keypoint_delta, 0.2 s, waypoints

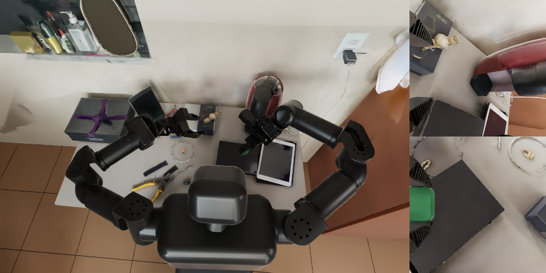R 159 1040 498, -35 94 0, 71 26 65, 46. L -45 1013 620, 75 56 36, 33 16 -93, 70. Camera 1174, -2 88 48, 100 2 0

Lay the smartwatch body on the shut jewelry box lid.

R493501501543521507533502492 L515489515488519499472527504
